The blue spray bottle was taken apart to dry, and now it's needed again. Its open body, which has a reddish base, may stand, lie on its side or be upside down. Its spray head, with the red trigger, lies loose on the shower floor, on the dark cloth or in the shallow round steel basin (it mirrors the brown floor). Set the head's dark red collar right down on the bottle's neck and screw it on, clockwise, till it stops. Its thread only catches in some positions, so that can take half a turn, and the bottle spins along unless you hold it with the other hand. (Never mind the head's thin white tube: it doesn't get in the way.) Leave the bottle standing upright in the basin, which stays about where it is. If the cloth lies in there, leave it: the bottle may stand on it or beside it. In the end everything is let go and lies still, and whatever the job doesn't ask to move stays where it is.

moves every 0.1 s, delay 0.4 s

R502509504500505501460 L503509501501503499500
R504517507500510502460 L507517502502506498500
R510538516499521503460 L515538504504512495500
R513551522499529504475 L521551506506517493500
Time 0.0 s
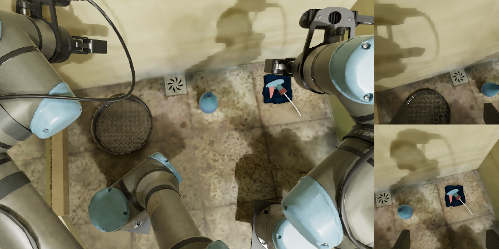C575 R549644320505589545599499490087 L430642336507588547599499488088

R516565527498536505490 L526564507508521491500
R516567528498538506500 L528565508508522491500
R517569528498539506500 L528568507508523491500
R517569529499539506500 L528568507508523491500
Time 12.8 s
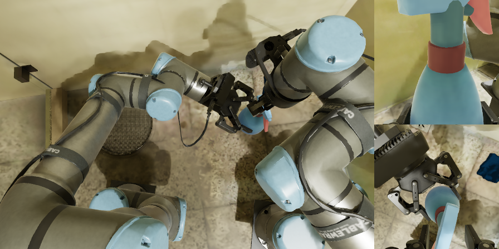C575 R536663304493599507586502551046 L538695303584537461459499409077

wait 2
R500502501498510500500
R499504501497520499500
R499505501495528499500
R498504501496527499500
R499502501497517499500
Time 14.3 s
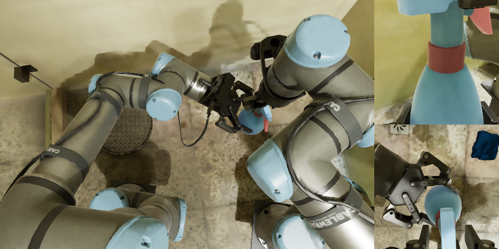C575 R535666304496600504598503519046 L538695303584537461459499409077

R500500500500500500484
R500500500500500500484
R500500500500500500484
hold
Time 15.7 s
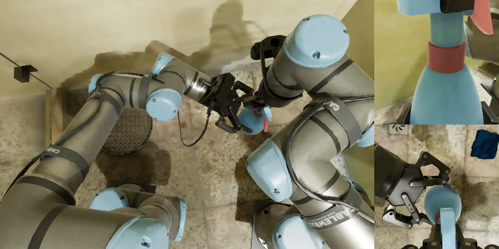C575 R535667304497600502599503515016 L538695303584537461459499409077

R500500500500518500490
R500501500500518500490
R500501500500518500490
R500501500499518500490
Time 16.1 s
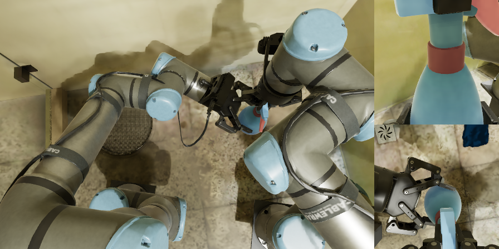C575 R535667305497600500600503492016 L538695303584537461459499409077

R500501500499518500490
R501501500499518500490
R501501500500518500490
R500501500500518500490
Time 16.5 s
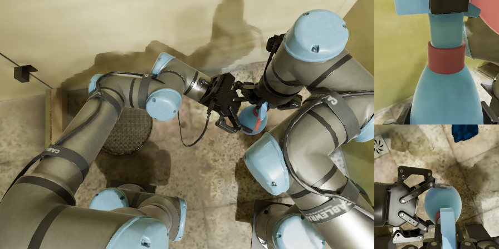C575 R535667305497600501595503470016 L538695303584537461459499409077

R500501500500518500490
R500501500499518500490
R500501500499518500490
R500500500499518500490
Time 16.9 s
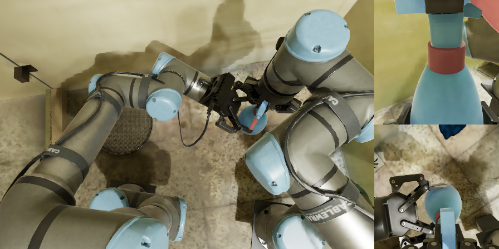C575 R535667305497600501586503449016 L538695303584537461459499409077

R500500500499518500490
R500500500499518500490
R500500500500500500490
R500500500500500500482
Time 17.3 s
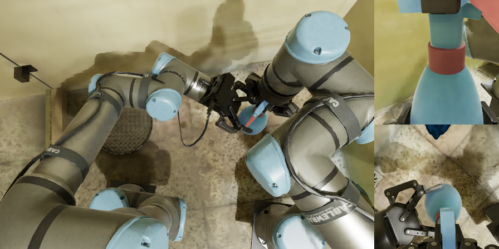C575 R535667305497600501572503431016 L538695303584537461459499409077

R500500500500497500481
R500500500500505500483
R500500500500500500482
R500500500500493500482
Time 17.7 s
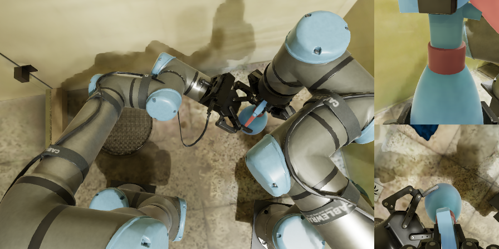C575 R535667305497600500563502422018 L538695303584537461459499409077

R500500500500486500490
R500500500500488500490
R500500500500495500483
R500500500500500500483
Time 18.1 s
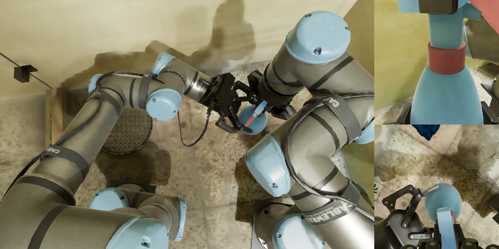C575 R535667305497600500563502422018 L538695303584537461459499409077

R500500500500500500483
hold
R500499500
hold
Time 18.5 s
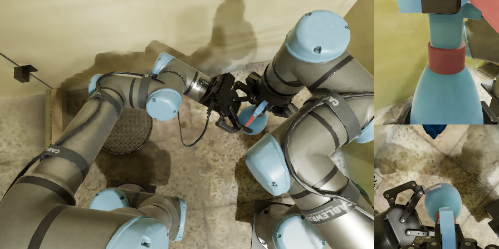C575 R535667305497600500571502430016 L538695303584537461459499409077

R500498500
R500500500
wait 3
L499500500500500500514
L499500500500500500511
L493497503500500500511
L486494507500500500508
L473487513
L466484516
L455477514502499505500
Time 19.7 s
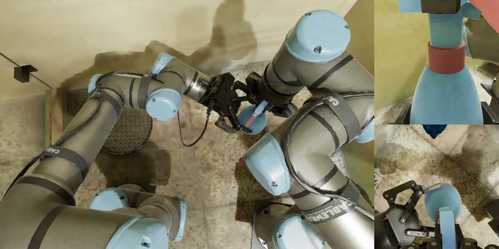C575 R535667305497600500571502430016 L538695303584537461459499409083

L449474510503498510500
L442468502505496520500
L439465497505494525500
L439463493506493528500
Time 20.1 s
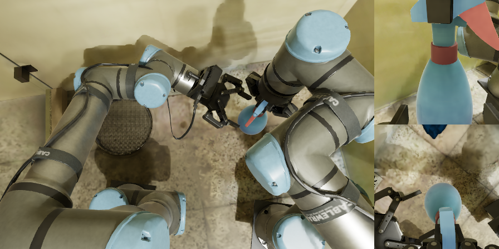C575 R535667305497600500571502430016 L528691308584538461459499409087

L440464493505493527500
L439464493505494528500
L437463492505494529500
L435461492506494529500
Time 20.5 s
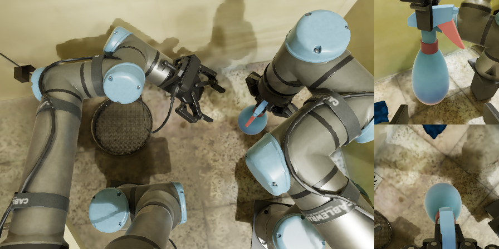C575 R535667305497600500571502430016 L508679308574559468464495407087

L436461492506493529500
L438462493506493528500
L440464493505494527500
R490505502 L446468494505495524500
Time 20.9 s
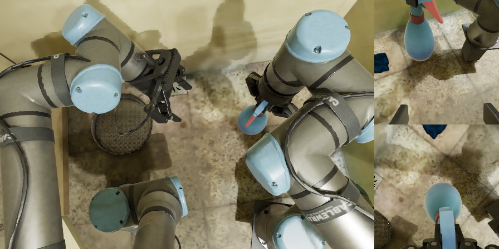C575 R535667305497600500571502430016 L485666306550584478474490404087

R480511504 L451470494504495522500
R459523508500501500490 L465478495504496516500
R446531510500502499490 L475484497502497511500
R437535511 L483490498502499507500
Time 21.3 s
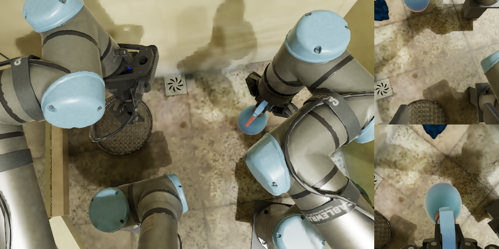C575 R535667305497600500571502430016 L463653303520597487486490402087

R439534511500502499490 L484490498501499507500
R439534511 L484490498502499507500
R437536511500502500490 L484489498502498507500
R435537511500502500490 L483489498502498507500
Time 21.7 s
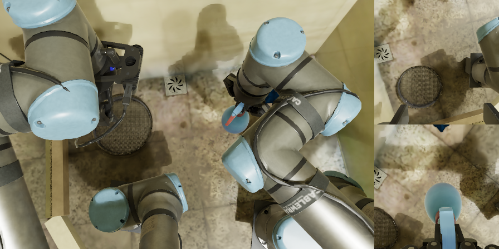C575 R520675308497600500570502429016 L450645301501600491492492401087

R435537511 L483489498501498508500
R434536512500502499490 L483489498501498508500
R434536512 L483489498502498508500
R436535512500502499490 L484490498502498507500
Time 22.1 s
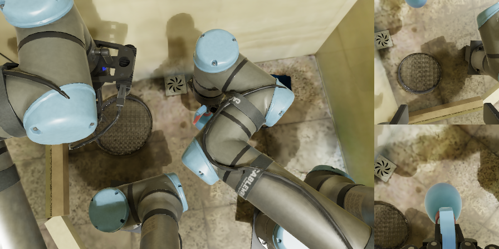C575 R498688312498600500569502428016 L444641301492599493494493400087

R439534511 L484490498502498507500
R438534512500502500490 L484490498501499507500
R435535512500502500490 L483489498501499508500
R433536512 L483489498502498508500
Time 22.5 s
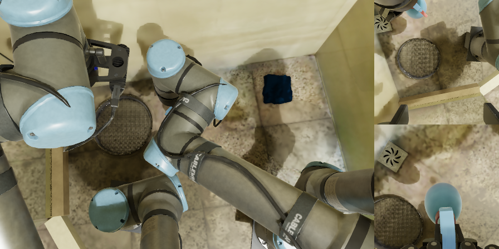C575 R475701316499600500567501426016 L438637300483598495498494400087

R434536511500502500490 L483489498502498508500
R437536511500502500490 L484490498502498507500
R439535511 L484490498501499507500
R438536511500502499490 L484489497502498507500
